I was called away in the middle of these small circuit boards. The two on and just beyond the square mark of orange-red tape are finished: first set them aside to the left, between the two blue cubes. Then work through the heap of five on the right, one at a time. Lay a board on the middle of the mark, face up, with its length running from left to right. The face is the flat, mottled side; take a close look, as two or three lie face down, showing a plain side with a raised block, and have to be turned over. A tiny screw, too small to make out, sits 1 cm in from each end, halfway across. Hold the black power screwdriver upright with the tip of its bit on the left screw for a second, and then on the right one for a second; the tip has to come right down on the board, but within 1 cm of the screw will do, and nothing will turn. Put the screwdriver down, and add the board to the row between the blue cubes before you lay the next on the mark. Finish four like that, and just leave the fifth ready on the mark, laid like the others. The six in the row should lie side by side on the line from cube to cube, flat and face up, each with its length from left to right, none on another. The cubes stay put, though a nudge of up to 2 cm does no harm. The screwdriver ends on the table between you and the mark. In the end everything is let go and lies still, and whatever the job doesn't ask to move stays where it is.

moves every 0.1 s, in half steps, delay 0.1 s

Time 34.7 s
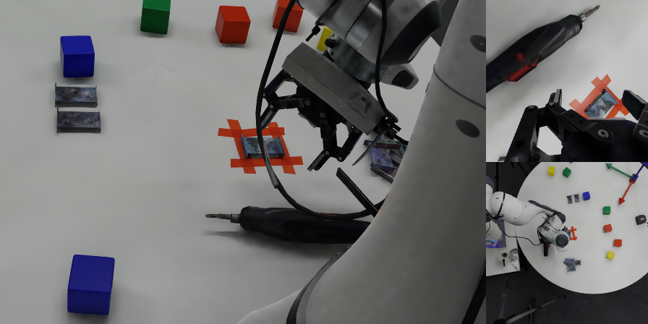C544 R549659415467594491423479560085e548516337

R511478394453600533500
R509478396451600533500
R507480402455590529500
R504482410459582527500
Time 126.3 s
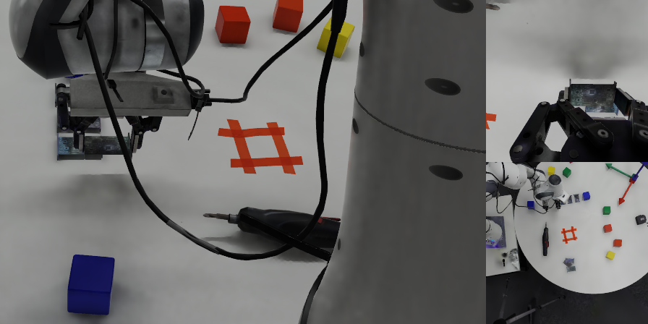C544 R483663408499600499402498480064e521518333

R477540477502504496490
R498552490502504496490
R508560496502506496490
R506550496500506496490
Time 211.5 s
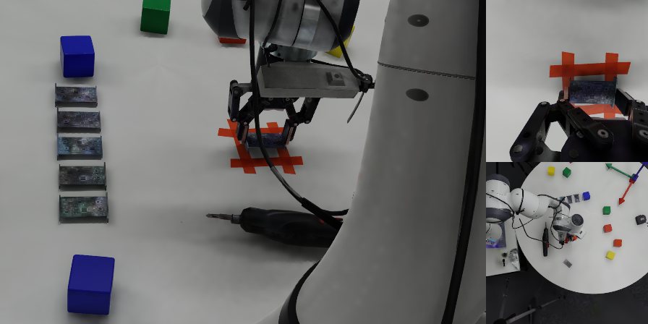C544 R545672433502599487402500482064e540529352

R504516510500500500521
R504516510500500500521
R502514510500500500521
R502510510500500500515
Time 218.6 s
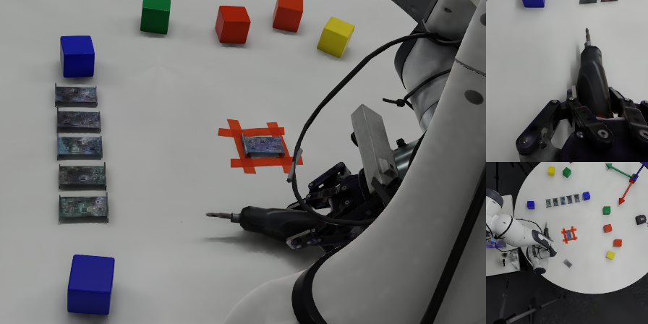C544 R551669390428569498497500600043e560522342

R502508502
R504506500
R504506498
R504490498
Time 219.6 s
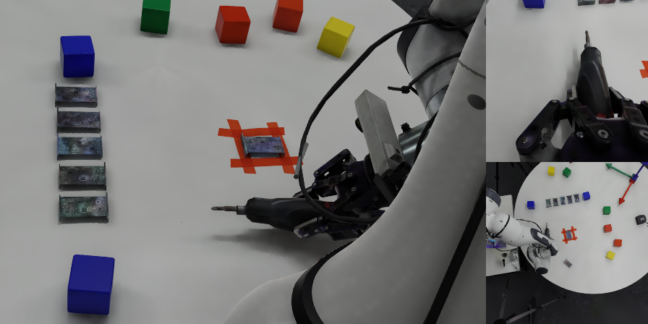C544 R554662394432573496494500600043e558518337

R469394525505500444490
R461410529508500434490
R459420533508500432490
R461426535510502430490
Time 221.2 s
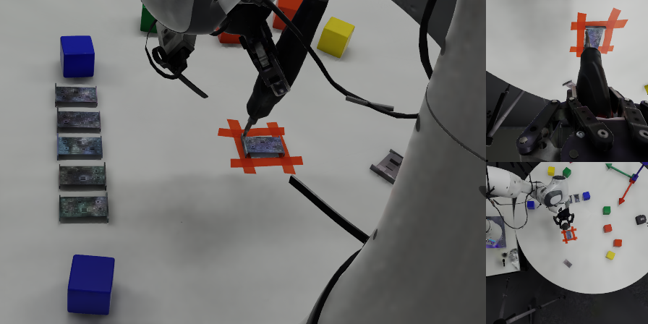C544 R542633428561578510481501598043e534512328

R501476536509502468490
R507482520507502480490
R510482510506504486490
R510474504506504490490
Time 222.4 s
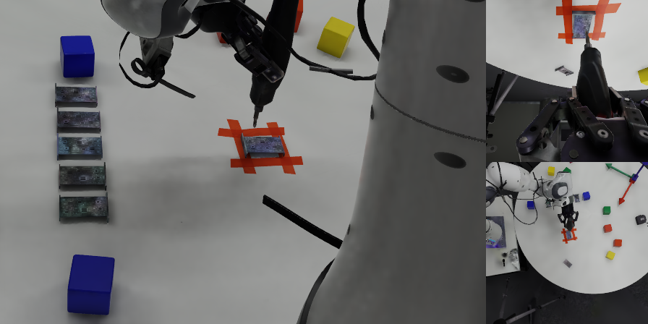C544 R541633434571569512482501598043e528517335

R504490492
R504500490
R502506490
R500506494
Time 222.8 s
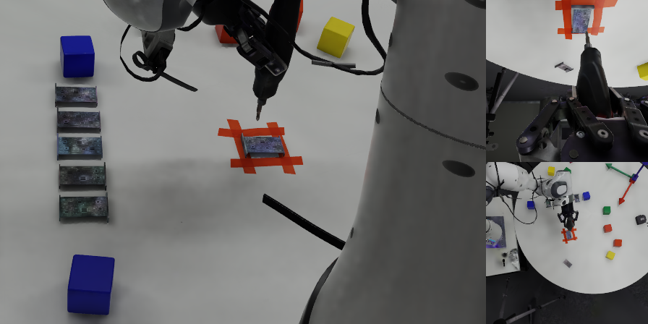C544 R542631433572568513483500598043e528516333

R500504498
hold
hold
R498500504
R498500504
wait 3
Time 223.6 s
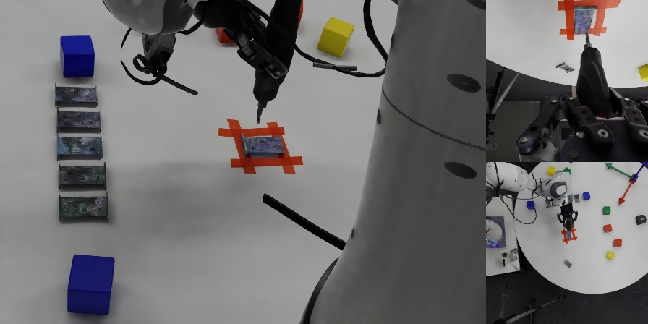C544 R542631432572569513482500598043e528515333

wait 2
R500508500
R502516498
R504532496502500504490
R506548494502502506490
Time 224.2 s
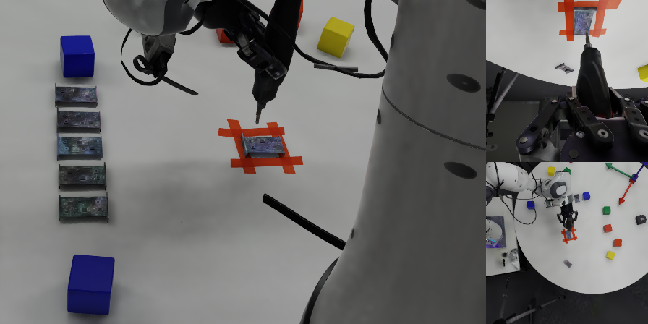C544 R542632432571569513481500598043e529515333

R506548494502502506490
R506544496502504506490
R504532500
R502522504
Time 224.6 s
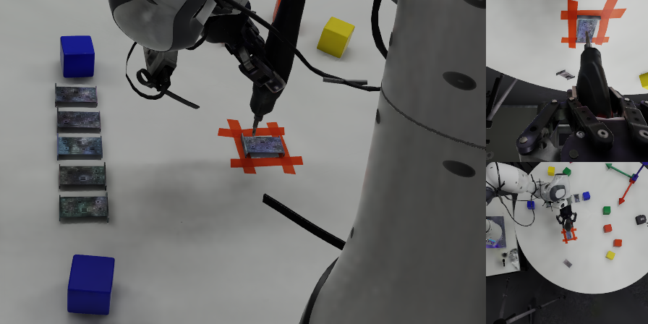C544 R542637431569571514480500598043e529516333

R502516504
R502514504
R502514504
R502514504
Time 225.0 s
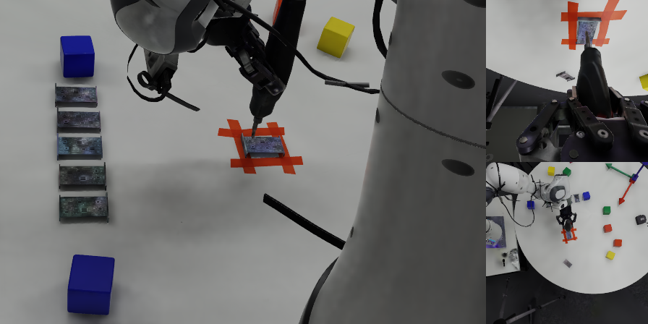C544 R542637431568572514480500598043e529516334

R502512504
R500510504
R498508506
R496508506
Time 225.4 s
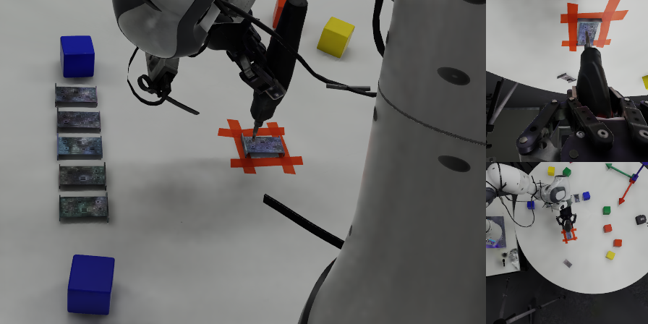C544 R543639431568572513483499598043e529517335

R496512508
R496518508
R496518508
R498514508
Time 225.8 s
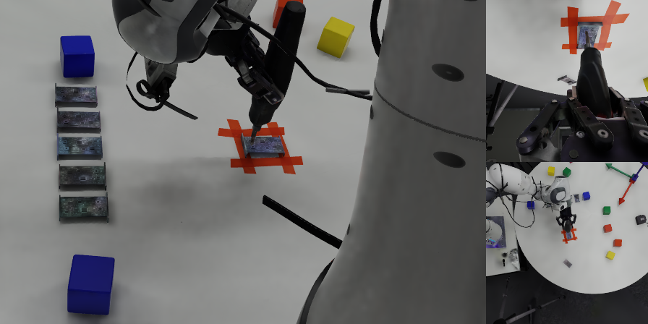C544 R543642430568572513483499598043e528517336

R498508508
R498506508
R498506508
R498506508
R498506508
R498506508
R498506508
R498506508
R498506508
R498506508
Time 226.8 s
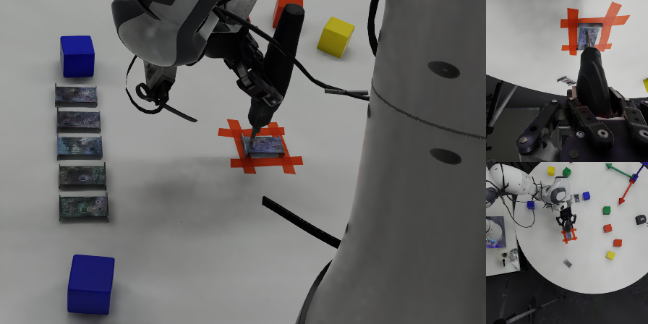C544 R543642431568572513482499598043e528518336

R498506506
R498506506
R498506506
R498506504
R498506504
R498506504
R498506504
R498506504
R498506504
R498506504
R498506504
R498506504
R498506504
R498506504
R498506504
R498506504
R498506504
R498506504
R498506504
R498506504
R498506504
R498506504
R498506504
R498506504
R498506504
R498498504
R498490504
R498468504
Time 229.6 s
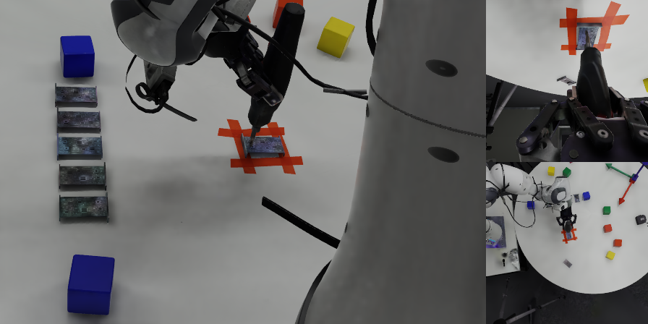C544 R543642431569572513483499598043e528518337

R498448500
R500436496
R502428488
R516438482
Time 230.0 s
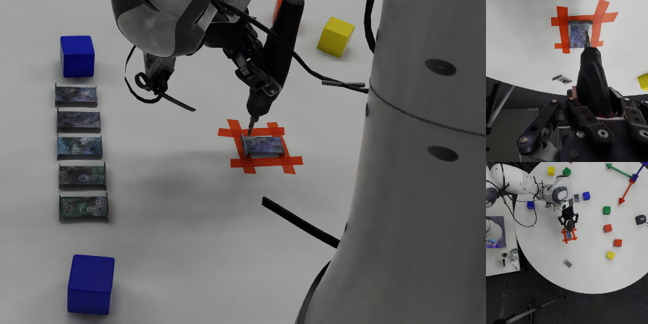C544 R542639435568572515483496598043e528518337

R531450479494500498490
R549464479494500498490
R564474482492500498490
R560478484494498498490
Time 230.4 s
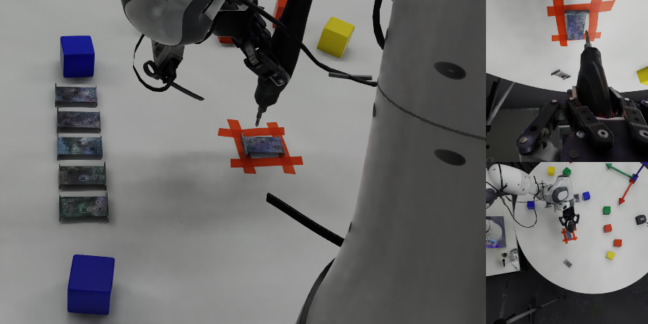C544 R545636436569571514483496599043e530517336

R548480483494496500490
R529482479494496502490
R513482476494496502490
R505482476494496500490
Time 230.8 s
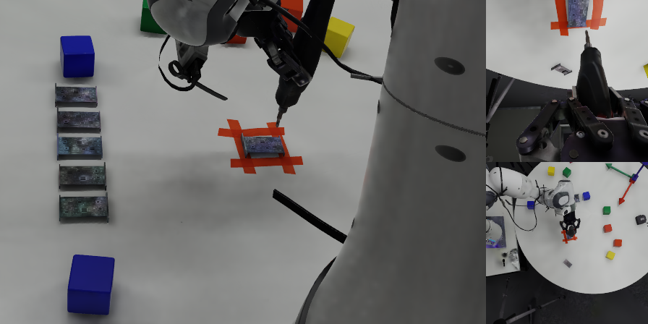C544 R552636437569571513484497599043e531517336

R503482474496496500490
R503480474496496500490
R503480474496496500490
R503480476496496500490
R503480480
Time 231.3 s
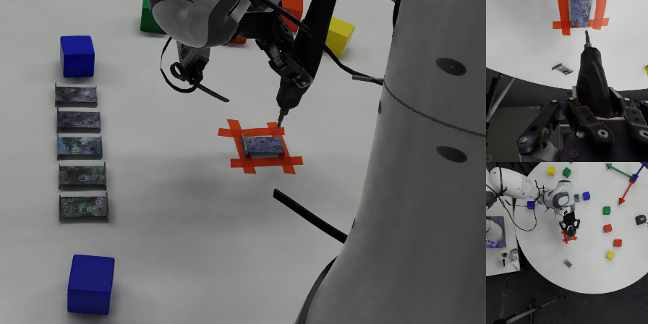C544 R553636436569571513483498599043e532516335

R500488486
R500500492
R498518496
R500534500
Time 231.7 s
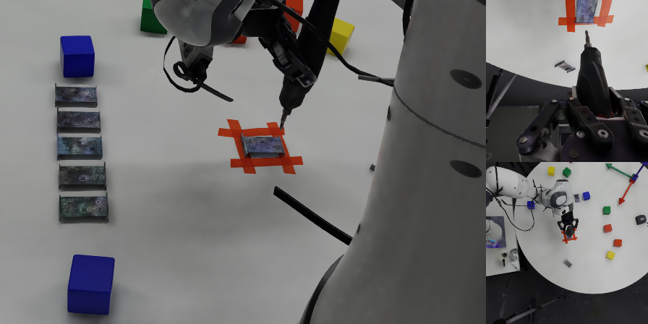C544 R553634434569571513482499598043e532515333

R500536504
R500534508
R500528512
R500522514
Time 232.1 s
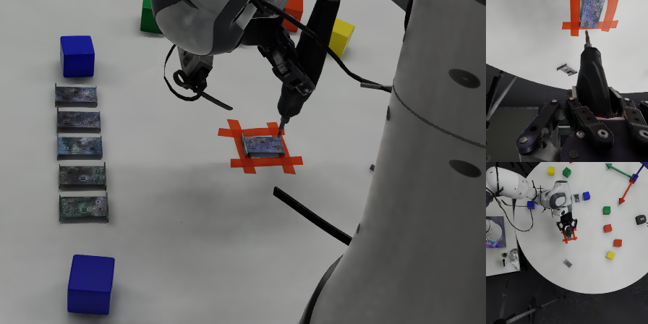C544 R553637432568572513481500598043e532515333

R500518514
R500516516
R500514516
R500510516
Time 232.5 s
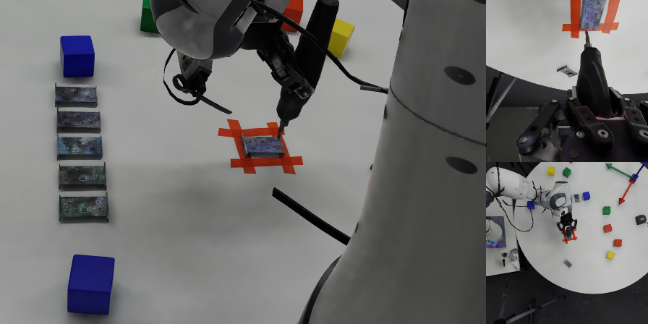C544 R553638432568572513482500598043e532515334

R500506514
R500502510
R500502504
R500504500
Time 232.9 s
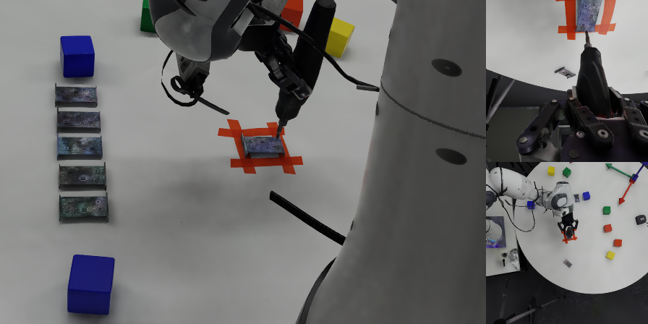C544 R553640434569571513482499598043e531517336

R500510498
R500518496
R500520498
R500518498
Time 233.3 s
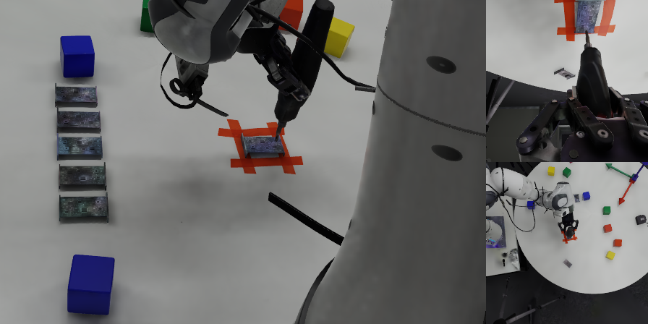C544 R553642434569571513483499598043e531518337

R500510498
R500506498
R500506498
R500506498
R500506498
R500506498
R500506498
R500506498
R500506498
R500506498
R500506498
R500506498
R500506498
R500506498
R500506498
R500506498
R500506498
R500506498
R500506498
R500506498
R500506498
R500506498
R500506498
R500506498
R498506498
R498506498
R498506498
R498506498
R498490498
R498474498
R498440498
R498404498
R498400492498500508490
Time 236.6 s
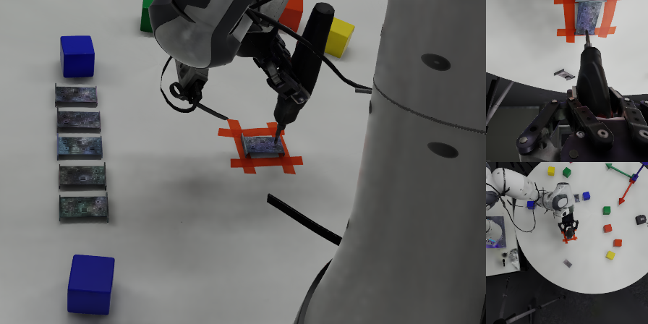C544 R553642435569571514482498598043e531518337

R500402482496500512490
R503432458493502528490
R506464436491502544490
R508490416488502560490
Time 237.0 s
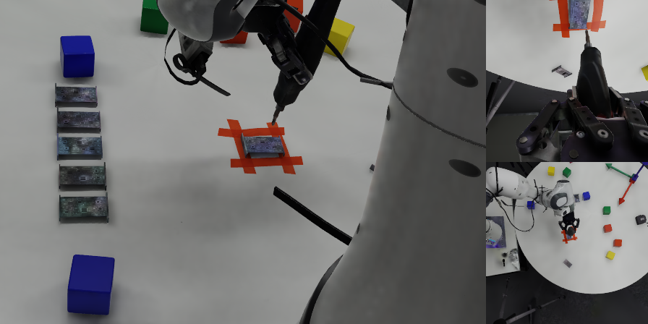C544 R552635435563577514484496599043e534514332

R510500406488502570490
R509500402490502574490
R503498402492502576490
R497498402492500576490
